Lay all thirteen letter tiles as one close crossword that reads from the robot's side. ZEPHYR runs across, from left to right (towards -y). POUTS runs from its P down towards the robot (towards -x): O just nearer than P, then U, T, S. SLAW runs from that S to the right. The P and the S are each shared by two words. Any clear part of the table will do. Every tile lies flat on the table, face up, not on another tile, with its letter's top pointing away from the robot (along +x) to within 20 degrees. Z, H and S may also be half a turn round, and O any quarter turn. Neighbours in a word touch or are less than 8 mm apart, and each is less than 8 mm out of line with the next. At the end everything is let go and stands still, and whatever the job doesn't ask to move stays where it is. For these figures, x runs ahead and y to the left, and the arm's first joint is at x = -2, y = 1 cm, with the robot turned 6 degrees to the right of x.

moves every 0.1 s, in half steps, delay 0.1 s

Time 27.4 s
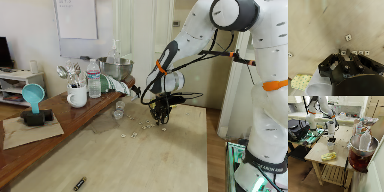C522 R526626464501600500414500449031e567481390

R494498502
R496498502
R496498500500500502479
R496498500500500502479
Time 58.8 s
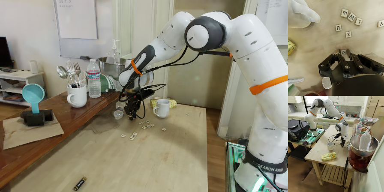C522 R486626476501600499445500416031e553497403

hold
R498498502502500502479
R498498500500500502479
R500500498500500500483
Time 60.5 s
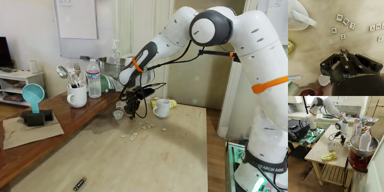C522 R486622466500600499450499414017e557491397

R542474317500484498490
R546478315502484500490
R547482329502484500490
R548488345502484500490
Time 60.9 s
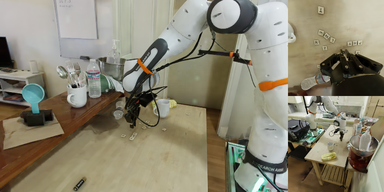C522 R489621439501600499459499409017e563483388

R540496386500486500490
R534502422502488502490
R524504463502492502490
R515506487
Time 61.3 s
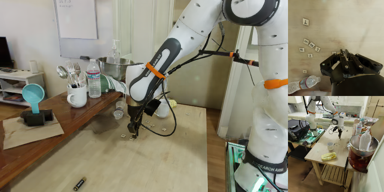C522 R493623424501600499467499406017e568479384

R508504498
R504504502
R502504502
R500504502
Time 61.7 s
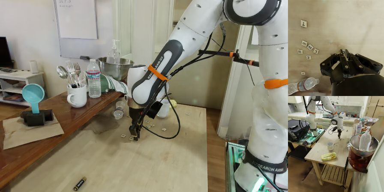C522 R494624423500600499467499406017e568479383

R498506504
R498506504
R498508504
R498508504
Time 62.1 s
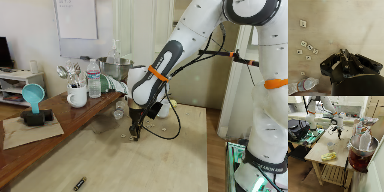C522 R494625423500600499467499405017e568479383

R496506504
R496504506
R496502506
R496500506
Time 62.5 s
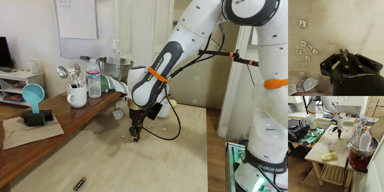C522 R494625423500600499467500405017e567479384

R496500506
R496500506
R496500504
R496500504
R496500502
hold
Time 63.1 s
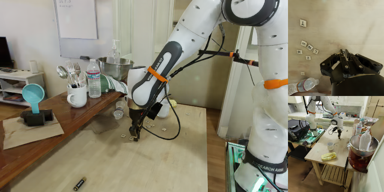C522 R494625424500600500467500405017e567479384

hold
hold
hold
hold
R502500498500498498514
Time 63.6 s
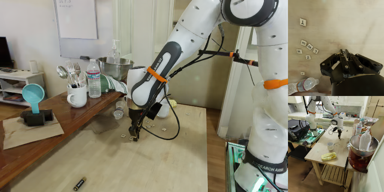C522 R493625424500600500468500405017e567479384

R502500498500498498514
R502492500500498498514
R502482500
R510462501
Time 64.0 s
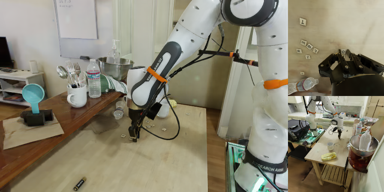C522 R493625424500600500468500405031e568479384

R520444503498496498500
R543436510498492498500
R563434517498486500500
R594442527498478500500
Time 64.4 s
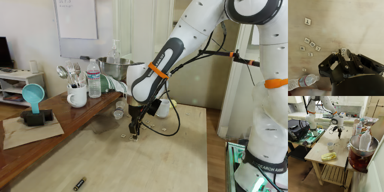C522 R494620426501600500472500404031e572477384

R618450532498472500500
R643456542498462500500
R659460547498456500500
R667464559498450500500
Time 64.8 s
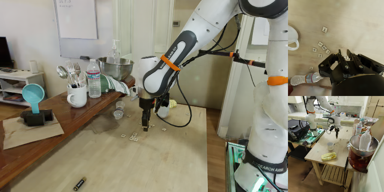C522 R511615435502600501490501401031e583472385

R670468567498448502500
R664474575496446502500
R657478582496444504500
R643484590496444504500
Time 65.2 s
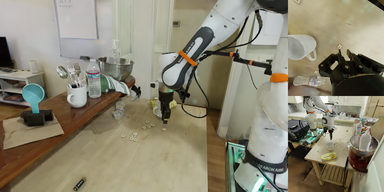C522 R535612450502600501517500401031e595469387

R634490599498444504500
R622496607498442502500
R613502618498442502500
R597508627498444502500
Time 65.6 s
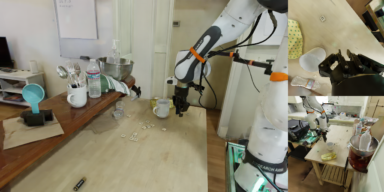C522 R556610468501600501546500411031e599469390

R586518636498444500500
R571528628498446498500
R559534621498448496500
R542540602498454496500
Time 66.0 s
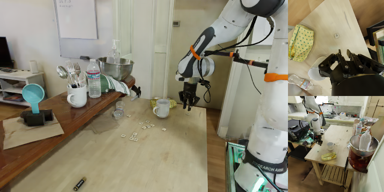C522 R570611487500600502569501427031e594472397

R529544587498458498500
R515554561496466498500
R506560544496472500500
R499550522496480500500
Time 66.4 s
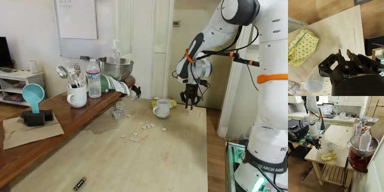C522 R575618498502600501582499443031e586478406

R495538510498488502500
R492524504500494504500
R492514502
R494508500
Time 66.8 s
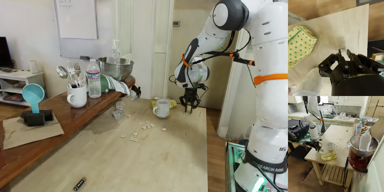C522 R575624498502600499585497448031e583481410

R496506500
R496504498
R498504496
R498504496
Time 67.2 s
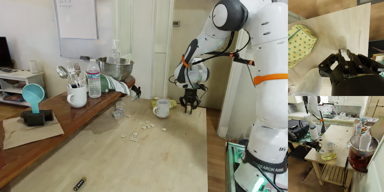C522 R575624498502600499586497448031e583481411

R498504496
R498502496
R498502496
R498502496
hold
Re512494499
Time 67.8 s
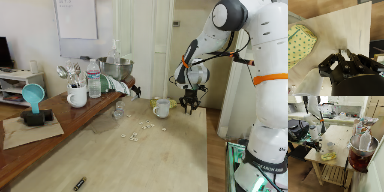C522 R575625498501600500585499447031e583481411

R500496498e512494499
R500494498
R502492498
R500492498
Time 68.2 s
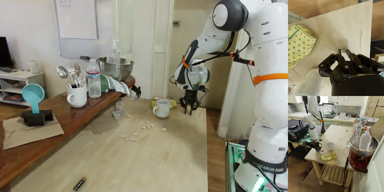C522 R575626498500600500585500447031e584481411

R500494496
R502496496
R502498498
hold
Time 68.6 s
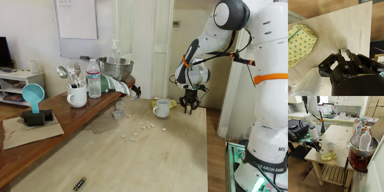C522 R574625498500600501586500448031e584481411

hold
hold
hold
hold
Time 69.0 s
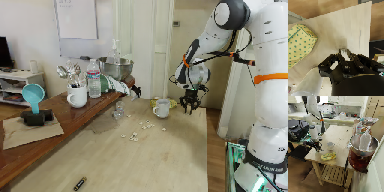C522 R575625498500600501585500448031e584481411

hold
R500506502
R500510502
R500512504
R502512504
R502512504
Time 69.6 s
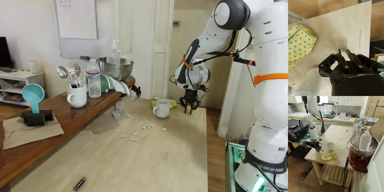C522 R574625498500600500585500447031e584481411

R502514504
R500512504
R500512504
R500512506
R500512504
R500510506e505504510
R500506506e507502510
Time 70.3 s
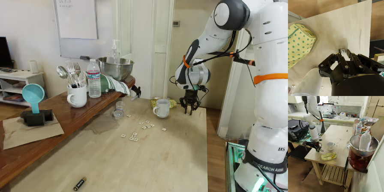C522 R575626497500600499585499447031e585481411

R500502508
R502498508
R502498506502500498479
R500498504502500498479
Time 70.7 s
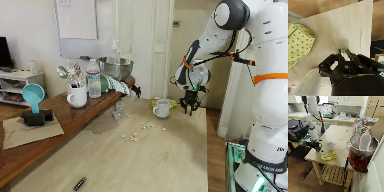C522 R575626497500600500585500447027e585481412

R500498504502500498483
R500500502502500498493
R500500502502500498493
R500500500500500500493
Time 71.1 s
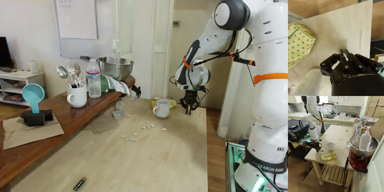C522 R575626498501600500585500447017e585481412

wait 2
R500492500
R500486500
R500478500
R500472500
R497468490500502500490
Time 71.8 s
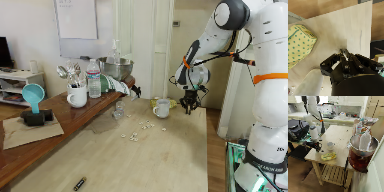C522 R575626498501600501585500447017e585481412

R495464478498506500490
R485464451498512500490
R478466425496518502490
R462470390496526502490
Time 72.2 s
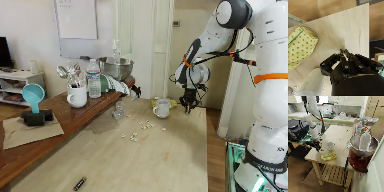C522 R573623497502600502582499443017e586479409

R453472368496534504490
R435472345498544504490
R423474330500550504490
R408476323500556504490
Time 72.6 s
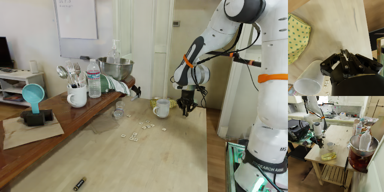C522 R563621479503600500569498428017e589474400

R400478321500558506490
R391480330500560506490
R385482340500560506490
R374486353500560506490
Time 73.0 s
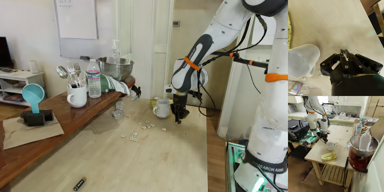C522 R546620454503600500544499410017e591471391

R368490365500562504490
R361494379500562502490
R358498392500562502490
R361502415500562500490
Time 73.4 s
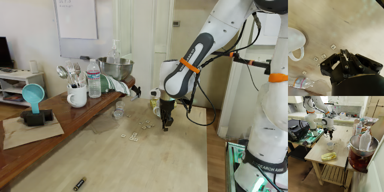C522 R524619434500600501514501401017e589470386

R368508431498562500490
R387516450496556498490
R406520461494552496490
R432522474494542494490
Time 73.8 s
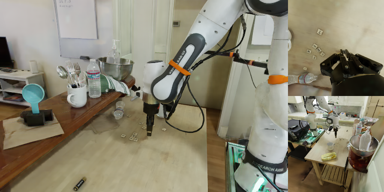C522 R505619424498600502485501401017e581473384

R453524483494536494490
R473522489496526494490
R488522493496520494490
R496518492496512496490
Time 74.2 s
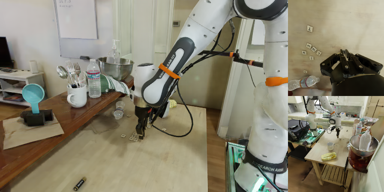C522 R499622423499600502471501404017e574475384

R498514492496508496490
R498512494496504498490
R496510494
R494508494
